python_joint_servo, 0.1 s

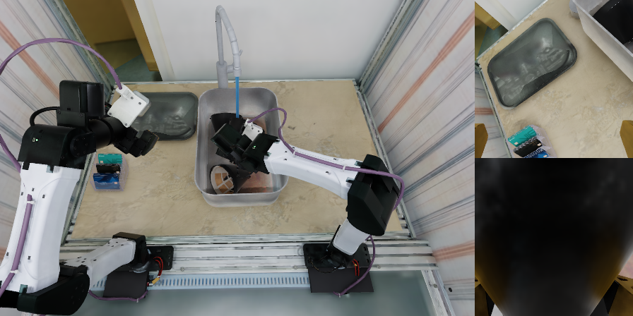R joints 55 98 76 -39 24 71, 297 -2 156, 59 13 -80, -27 -90 -34, 76. L joints -9 63 86 -68 0 27, 270 260 339, 68 -11 -72, -48 -81 -33, 91. Camera -119 0 849, 49 0 -87, -1 -100 -1
right.servo_j([0.967, 1.715, 1.334, -0.686, 0.420, 1.231])
right.gripper.move(0.076)
left.servo_j([-0.161, 1.105, 1.494, -1.191, 0.003, 0.470])
left.gripper.move(0.091)

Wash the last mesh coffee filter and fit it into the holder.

right.servo_j([0.902, 2.027, 1.741, -1.135, 0.469, 1.600])
right.gripper.move(0.036)
left.servo_j([-0.161, 1.108, 1.497, -1.191, 0.006, 0.471])
left.gripper.move(0.093)
